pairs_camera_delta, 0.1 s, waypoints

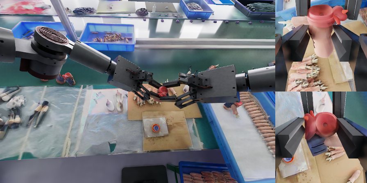R 100 2 408, -66 11 74, 24 -90 35, 43. L 82 1 434, 78 34 53, -15 92 -36, 31. Camera 563, 4 -53 -85

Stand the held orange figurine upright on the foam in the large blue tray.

R: position x=+0 y=+0 z=+1 rotation rx=-0.1 ry=+0.4 rz=+0.1 grip=-43 | L: rotation rx=+0.0 ry=+0.3 rz=+0.2 grip=+27
